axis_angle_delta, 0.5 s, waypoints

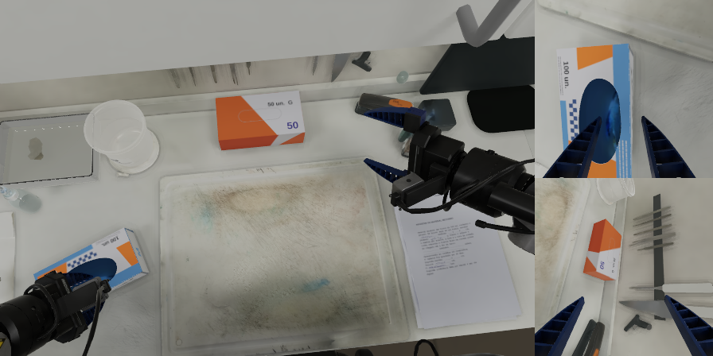R 441 -189 225, 61 66 -44, 50 10 86, 102. L 238 372 65, 31 -24 -92, -90 -38 -21, 51. Camera 168 30 869, 32 -3 -95, -10 -99 0

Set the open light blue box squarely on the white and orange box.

right position: 0.0 0.0 0.0; gripper: 10.2
left position: 0.7 -0.5 -2.2; rotation: -0.78 -0.29 0.55 0.1; gripper: 5.2
